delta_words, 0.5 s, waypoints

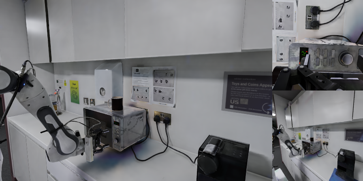R -173 435 937, 79 1 61, 2 100 -3, 88. Camera 579, 0 14 99, 100 0 0

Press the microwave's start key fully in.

R left 12 up 8 near 13 tipaway 1 cw 1 tipleft 2
